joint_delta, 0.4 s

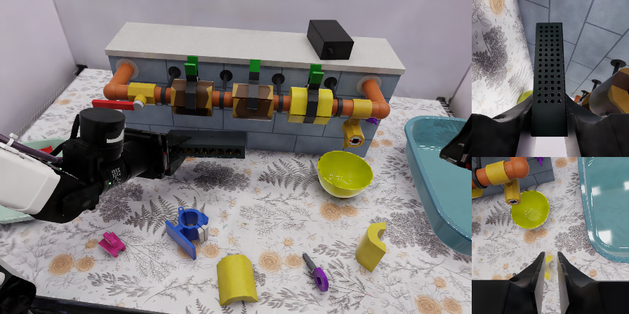R joints 21 40 52 -46 18 22, 225 -260 249, 86 -1 -52, -10 -98 -15, 16. L joints -24 77 17 39 -4 -103, 327 139 113, 88 -30 -37, 41 7 91, 26. Camera -113 2 519, 72 5 -69, 11 -99 4

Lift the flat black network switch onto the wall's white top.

R502500486458464496501 L500500500500500500474
